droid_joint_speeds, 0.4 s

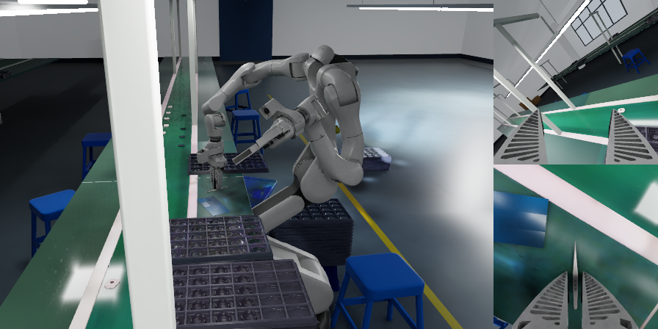R joints -5 -51 -109 -92 113 -61 -28, 434 -247 16, -1 -1 -100, 49 -87 0, 22. L joints 100 7 -19 -166 90 71 -67, 370 561 463, 72 66 -20, 43 -66 -61, 119. Camera 496 1720 851, -10 -93 -34, -99 11 0

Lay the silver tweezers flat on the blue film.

[0.00, -0.03, 0.00, -0.04, 0.00, 0.03, -0.02, 0.85, 0.00, 0.00, 0.00, 0.00, 0.00, 0.00, 0.00, 0.01]
